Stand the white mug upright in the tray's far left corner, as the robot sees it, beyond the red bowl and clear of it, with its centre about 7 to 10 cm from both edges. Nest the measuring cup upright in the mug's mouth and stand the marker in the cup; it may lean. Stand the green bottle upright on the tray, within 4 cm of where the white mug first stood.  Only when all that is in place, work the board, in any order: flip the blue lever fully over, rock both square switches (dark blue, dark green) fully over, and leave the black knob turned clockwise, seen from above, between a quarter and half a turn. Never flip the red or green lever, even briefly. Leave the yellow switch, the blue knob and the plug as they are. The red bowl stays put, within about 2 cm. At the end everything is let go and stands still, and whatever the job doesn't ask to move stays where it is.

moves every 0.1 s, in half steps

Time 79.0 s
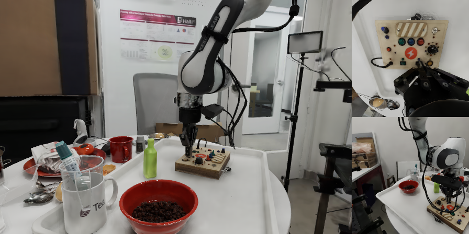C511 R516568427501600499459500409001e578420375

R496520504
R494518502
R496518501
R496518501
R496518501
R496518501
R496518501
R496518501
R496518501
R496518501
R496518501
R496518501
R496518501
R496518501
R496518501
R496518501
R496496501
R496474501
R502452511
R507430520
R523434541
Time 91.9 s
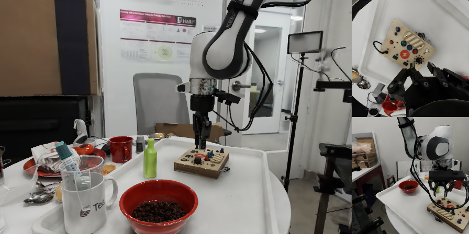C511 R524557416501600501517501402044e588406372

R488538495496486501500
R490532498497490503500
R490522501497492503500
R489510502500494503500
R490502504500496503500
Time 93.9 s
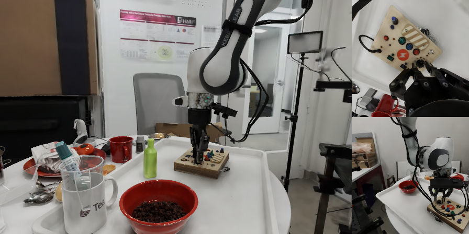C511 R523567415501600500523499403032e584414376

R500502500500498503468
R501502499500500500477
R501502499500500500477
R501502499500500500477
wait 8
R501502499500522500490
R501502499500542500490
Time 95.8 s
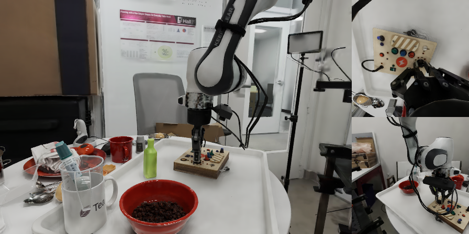C511 R522567416501600500473500404023e580414371

R503502497501602501490
R503502497501606501490
R504502496501610501490
R504502496500612500490
R504502496500614500490
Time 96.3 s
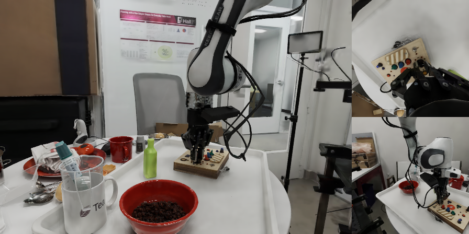C511 R522567416500600500424500435023e576414366

R504502496500612500490
R504502496500610500490
R504502496497606500490
R503502495497602500490
R503502495497596500490
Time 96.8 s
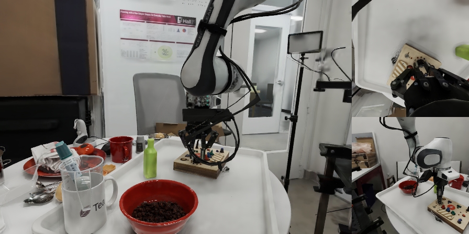C511 R522567416500600502400500496023e571414360

R505502493496592498490
R503502492494586500490
R503502492494582500490
R503502492494558500490
R503504492493536498490
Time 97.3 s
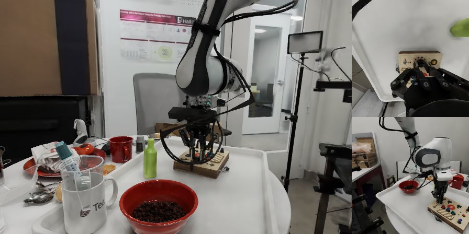C511 R522567416500600503411498545023e568415355

R503504492493522498490
R503504492493514498490
R503504492493512498490
R502504490494510500490
R502502490494508500490
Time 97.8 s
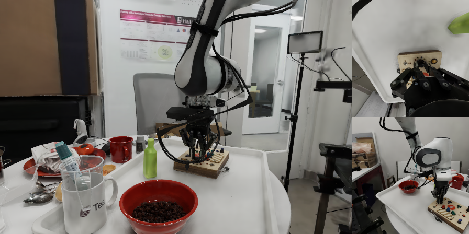C511 R522567416500600502414499551023e568415355

R503502492494504500490
R502502493
R502502493
R502502493
R502502493
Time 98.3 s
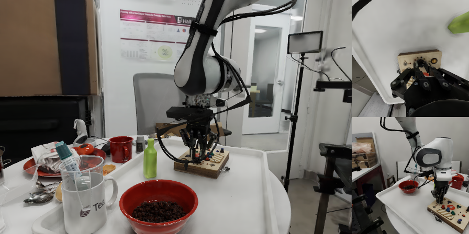C511 R523567416500600500415500552023e568416355

R502502493
R503502495
R503502495
R502502496
R502502496
R502502496
R502502496
R502502496
R502502496
R502502496
R502502496500498500515
R502502496500498500515
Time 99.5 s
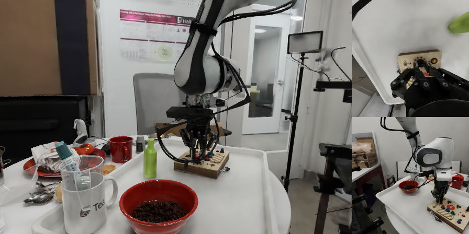C511 R523567415500600499415501552026e568416355

R502502496500498500515
R501498501503498500509
R498494510
R498492513
R498492513
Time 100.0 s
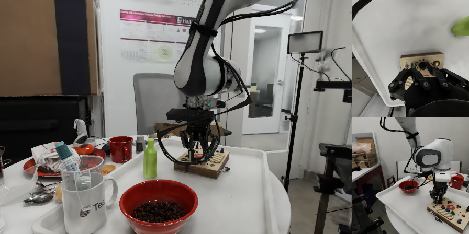C511 R523568413501600498415502552038e568416355

R498492513
R499492511
R500494506
R500494503
R499478499
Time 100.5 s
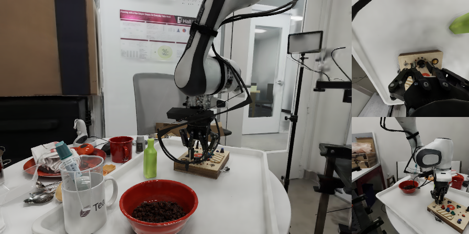C511 R523568415500600500415500552038e568415355

R499462499
R499440496500500500508
R503424492499502499508
R509402486496502498522
R511386482495504497515
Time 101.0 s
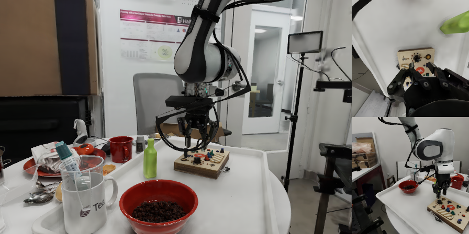C511 R521557418499600502414498550053e571409352

R514378480495504497528
R513376478495504497518
R514394477495504497522
R514414477496506498517
R516448478496506498508
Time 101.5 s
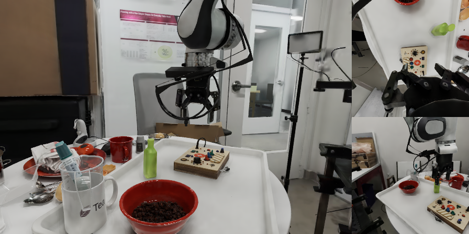C511 R521537417499600502413498550084e579398347

R515474481495506497500
R514492482496504496500
R511498488496504496500
R509500489497504497500
R506498489
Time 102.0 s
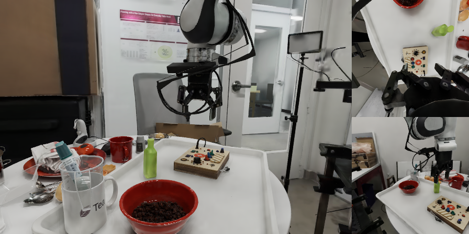C511 R522535416499600501414499551083e581396346

R505498490
R502496493
R502496496
R501496499
hold
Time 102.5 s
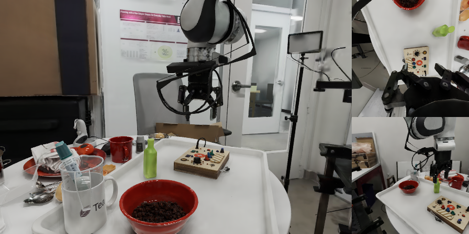C511 R523535415500600500415500552083e581395346

hold
hold
hold
hold
hold
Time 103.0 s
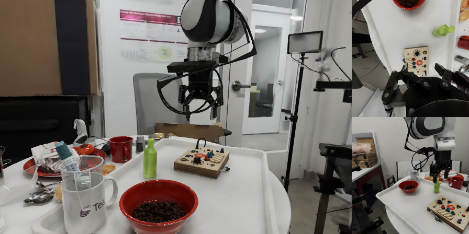C511 R523535415500600500415500552083e582395346

hold
hold
hold
hold
hold
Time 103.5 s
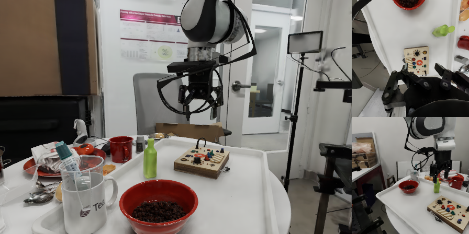C511 R523535415500600500415500552083e582395346

hold
hold
hold
hold
hold
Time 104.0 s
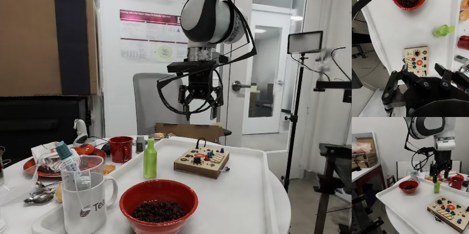C511 R523535415500600500415500552083e582395346

done
